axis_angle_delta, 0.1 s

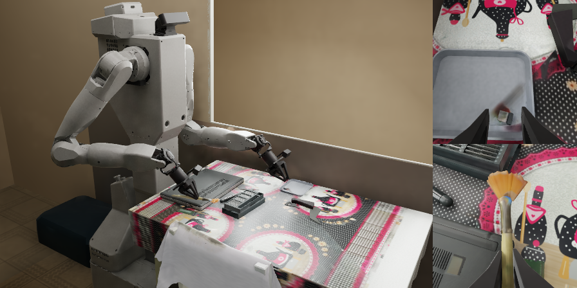R 384 -176 64, 63 21 -75, 29 -96 -2, 11. L 613 218 58, 73 -1 -68, 1 -100 1, 31. Camera 1354 -1455 888, -53 78 -34, 83 56 0

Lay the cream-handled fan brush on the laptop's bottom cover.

right position: -1.0 2.0 0.7; rotation: -0.06 -0.15 0.99 7.1; gripper: 0.0
left gripper: 3.1
